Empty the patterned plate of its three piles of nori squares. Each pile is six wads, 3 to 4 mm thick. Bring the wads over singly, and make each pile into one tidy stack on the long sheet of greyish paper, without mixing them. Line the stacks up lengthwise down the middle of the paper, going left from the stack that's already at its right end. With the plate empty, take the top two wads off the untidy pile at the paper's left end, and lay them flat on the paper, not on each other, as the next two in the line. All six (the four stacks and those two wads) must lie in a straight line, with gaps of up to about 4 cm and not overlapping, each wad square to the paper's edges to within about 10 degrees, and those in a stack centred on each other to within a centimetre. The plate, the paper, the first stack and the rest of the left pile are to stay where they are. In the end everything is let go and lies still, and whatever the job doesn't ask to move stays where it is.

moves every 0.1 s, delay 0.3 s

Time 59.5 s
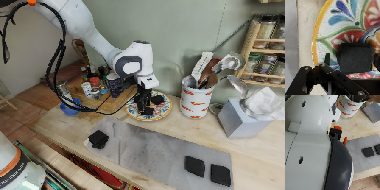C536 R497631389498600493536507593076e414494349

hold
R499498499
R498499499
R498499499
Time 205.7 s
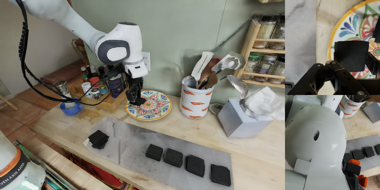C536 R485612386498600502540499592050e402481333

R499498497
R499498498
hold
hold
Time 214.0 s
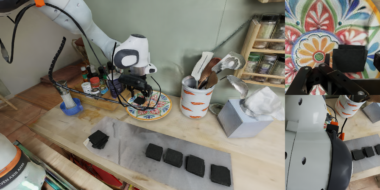C536 R487627410491600502413491549076e414494350

R506514512504499500500
R506513512504499500500
R505513512504499500500
R505513512504499501500
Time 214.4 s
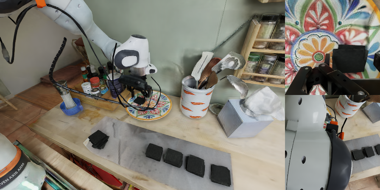C536 R487628410491600502414491550076e415495350

R505513512504499501500
R505511510503499501500
R504508507
R503504504
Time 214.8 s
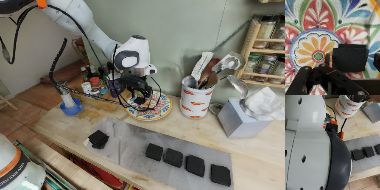C536 R487629411491599504413490549076e415495351

R501500502
R500498501
R499497500
R498498499
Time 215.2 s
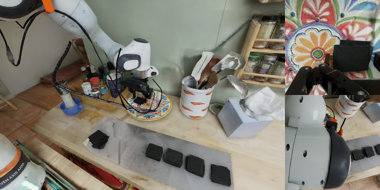C536 R489632413490599505413489548076e417497352

R498498498
R498499498
R498499498
R498499498
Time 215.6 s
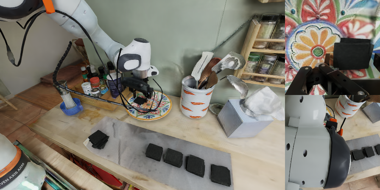C536 R489632413491599506413489548076e417498352

R498499498
R498499498
R498499498
R498499498
R498499498
R498499498
R498499498500500500460
R498499498500500500460
R499499499500500500461
R500499499500500500470
R500500500500500500479
R500500500500500500481
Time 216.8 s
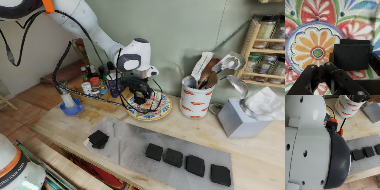C536 R488632413490599506413489548055e417497352

R500498500500500500481
R500496500500500500481
R501490500
R500486499
R501477497499506499490
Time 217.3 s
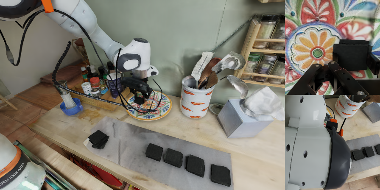C536 R488631413490599506413489548053e417497351

R502470495498512499490
R508463481496521498490
R513457468494528497490
R521462448493533496490
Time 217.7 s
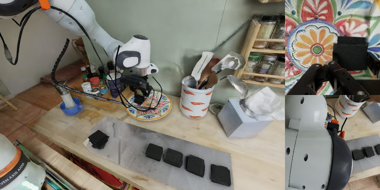C536 R489626413490599507415488551053e415494349

R525469435493536496490
R525480434493536496490
R522488439494535496490
R515494455494528497490
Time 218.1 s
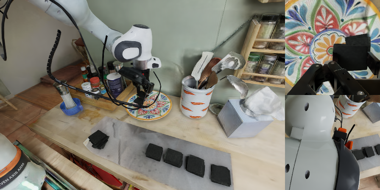C536 R495615402495600506434492575053e412489343

R511497469495522497490
R508499484496513497490
R505499493497507497490
R505499498498504497490
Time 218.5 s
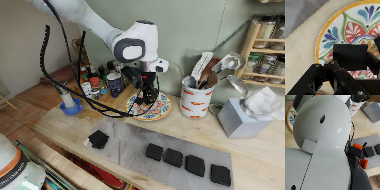C536 R500612385497600503459496591053e410486338

R505499499498503497490
R505499500498502497490
R505499500498502497490
R504499500498501497490
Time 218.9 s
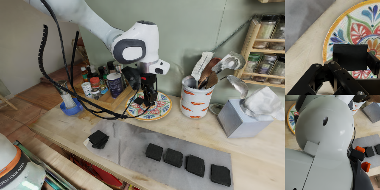C536 R500612383497600502464497593053e410485337

R503499500
hold
hold
hold
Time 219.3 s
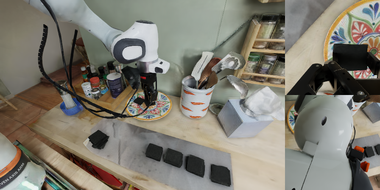C536 R501611383499600500465499594053e409485338

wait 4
R500498493500503500490
R501496485500506500490
R501492466500513500490
R501488450500519500490
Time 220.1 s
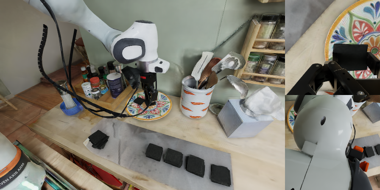C536 R502611382500600500467500594053e409485337

R500486431501525500490
R499486419502529500490
R498493412502531500490
R497500410502532500490
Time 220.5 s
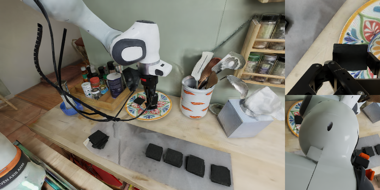C536 R503609370500600498482502598053e408483333

R496519420502530500490
R497535430501528500490
R498546455501522500490
R500551476501517500490
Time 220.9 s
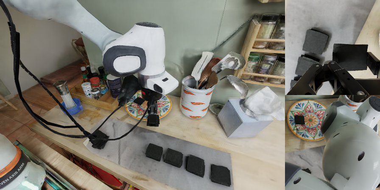C536 R503610339500600499518501598053e406480324

R504546491500510500490
R506539498500505500490
R507528501
R508520501
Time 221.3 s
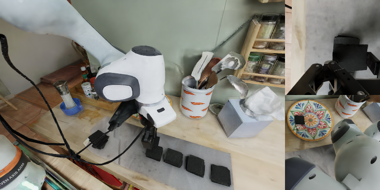C536 R501621330500600500534500594053e409482324

R508511500
R509506501
R509503501
R509503502
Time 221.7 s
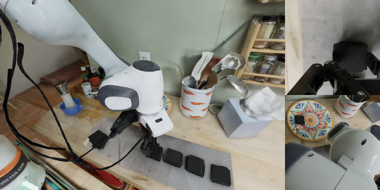C536 R500628330500600499536501593053e413484329

R509503502
R509503502
R508503501501499500523
R505503500500499500523
R503502500500500501523
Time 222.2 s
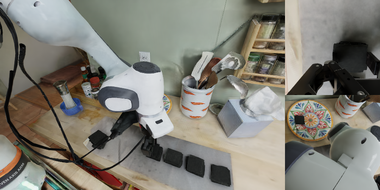C536 R501629330500600500536500593053e414485329

R501501501500500501514
R499500501500500501506
R498499500
R497499500
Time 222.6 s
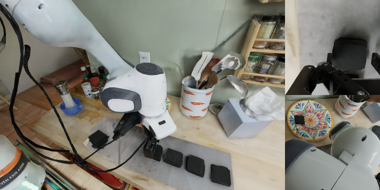C536 R503630330501600500535500594076e416486330

R497498500
R498498500
R499498500
R499498500
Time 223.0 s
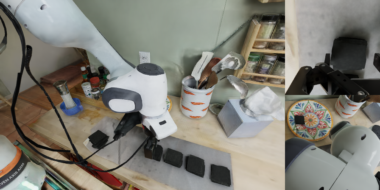C536 R503630330500600500535500594076e416486330

R499498500
hold
hold
hold
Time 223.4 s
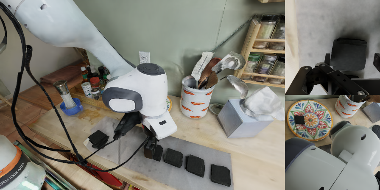C536 R503630330500600500535500594076e416486330

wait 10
R499494500
R499487501
R496478516500496500500
R493471532501491500500
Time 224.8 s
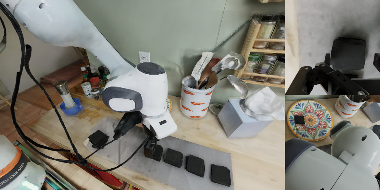C536 R503629330500600500535500594076e415485329

R488472556502482500500
R484476573503474500500
R482484584504465501500
R482491589504458501500
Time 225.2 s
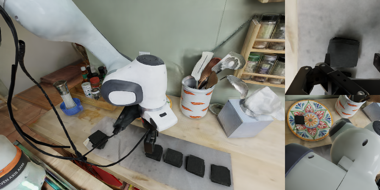C536 R501622336499600500526500597076e411483328

R484497588503452501500
R486500588503449502500
R488505589504449502500
R491510590504450502500
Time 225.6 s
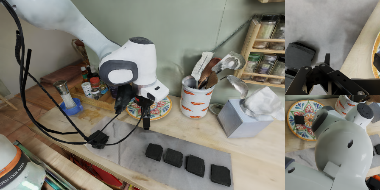C536 R495618362498600504487496599076e407482330

R492517591504454502500
R491522592503458503500
R493531582503467503500
R496538572502475502500
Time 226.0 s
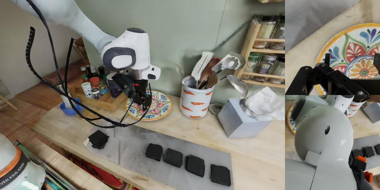C536 R489616388495600505439493579076e408484336

R500540549502485502500
R503538531502492502500
R506530519502496502500
R507522514503498501500
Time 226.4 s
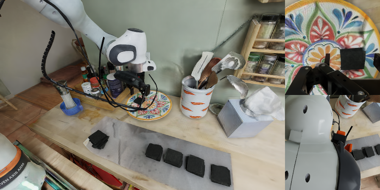C536 R485623408492600503419492558076e411490345

R507516514503499500500
R506514513503500500500
R505513513503500500500
R504513512503500500500
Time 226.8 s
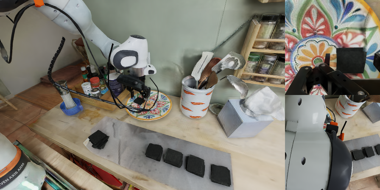C536 R486628409491600502417491556076e414494350

R504513512503500500500
R504513512504500500500
R504512513504500500500
R504512512503500500500
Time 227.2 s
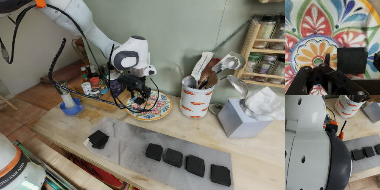C536 R486629409491600502417491556076e415494350

R504512512503500500500
R504512512503500500500
R503511510
R503508507
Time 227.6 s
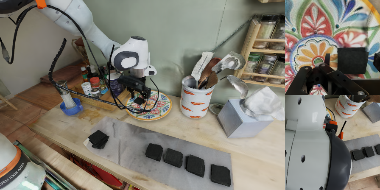C536 R486630410491600503418491556076e415495351

R502504504
R501500502
R500498501
R499497500
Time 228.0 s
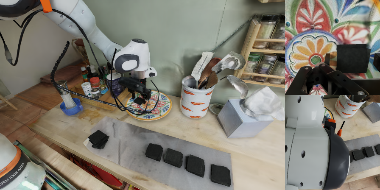C536 R487633412491599505417490556076e416497352

R498498499
R498498498
R498498498
R498498498
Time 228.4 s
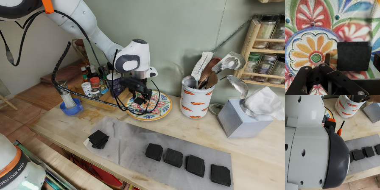C536 R488632413491599505417490555076e417497352

R498498498
R498498498
R498498498
R498498498
R498498498
R498499498
R498499498
R498500498
R498500498
R499500499
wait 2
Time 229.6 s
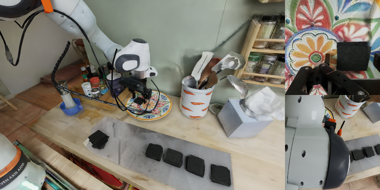C536 R487632412491599505417490556076e417497352

hold
R500500500500500500460
R500500500500500500460
R500500500500500500461
R500500500500500500471
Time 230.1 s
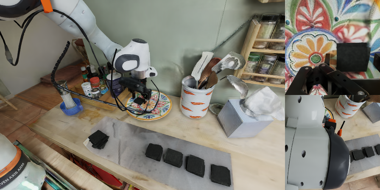C536 R487632412491599505417490556073e416497352

R500500500500500500480
R500501500500500500485
R500499500500500500485
R500497500500500500485
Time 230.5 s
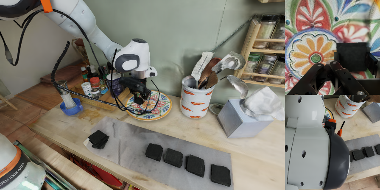C536 R487632412491599505417490556049e416497352

R500491500
R500486499500502500490
R502477494499510499490
R503472489497518498490
R507470470496528496490
R509471454494534495490
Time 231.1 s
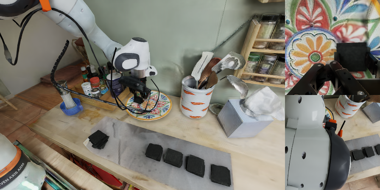C536 R487628412491599506420489559049e415494350

R509478444494537495490
R508484441494537494490
R506490453495531495490
R505495465496524495490
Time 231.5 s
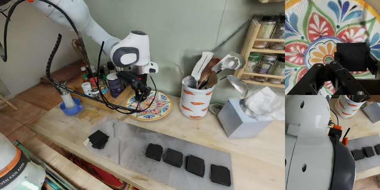C536 R490621402494600504439493579049e412490346

R503497482498515495490
R503499493498509495490
R503499499499505496490
R504499501499503496490
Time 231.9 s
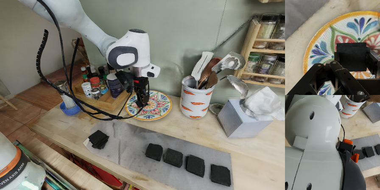C536 R491619389496600501462497592049e409486341

R505499501499502496490
R506499500499502496490
R504499500499502497490
R502499500
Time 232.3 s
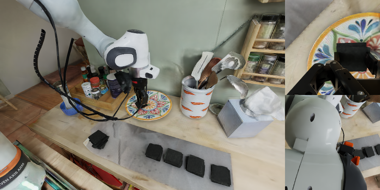C536 R491619389497600501464498593049e408486340

hold
hold
hold
hold
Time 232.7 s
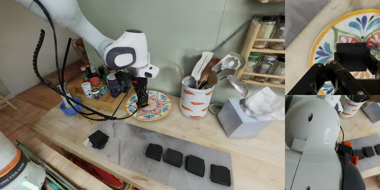C536 R492619389500600500466500594049e407486340

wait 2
R501499494500502500490
R503497487500505500490
R506494472500511500490
R508491460500517500490
R510488443500523500490
R511486431501527500490
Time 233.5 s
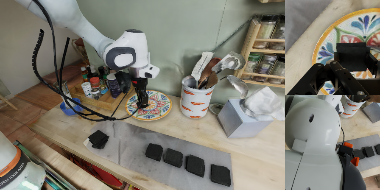C536 R493618386500600500470500595049e407485338

R511488423501530501490
R511489420502531500490
R511495420502531500490
R512500422501531500490
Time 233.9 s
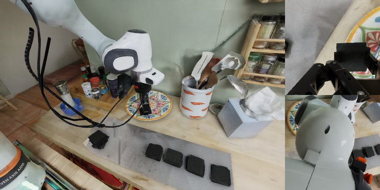C536 R497615363500600499500501600049e406482331

R511511430501527500490
R511519438501524500490
R509527458501517500490
R508532474500512500490
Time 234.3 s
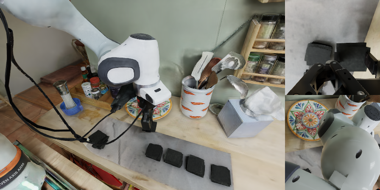C536 R500615341500600499528501596049e406480325

R508532489500506500490
R508530496
R508524500
R508518500
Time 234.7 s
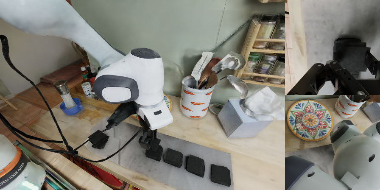C536 R500621329500600500543500590049e409482325

R508511501
R509507501
R509504501
R509504501
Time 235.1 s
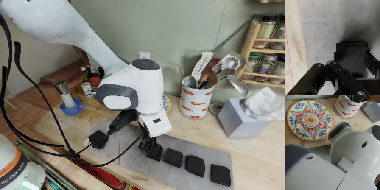C536 R500627329500600499544501590049e412484328

R509504501
R509504502
R508503501501499500527
R507503500500499500527
R504502500500500500526
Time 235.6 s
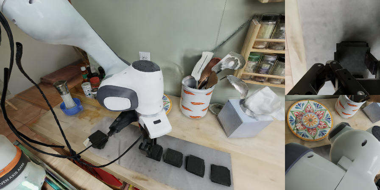C536 R500627329500600500543500590049e413484329

R502501501500500500518
R500500501500500500509
hold
R499499500
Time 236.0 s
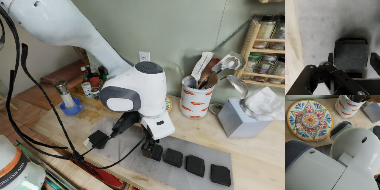C536 R502628329500600500543500590075e414485329

R499499500
R499499500
R499499500
R499499500
R499499500
R499499500
R498499500
R498499500
R498499500
R499499500
R498499500
R499499500
R498499500
R498499500
R498499500
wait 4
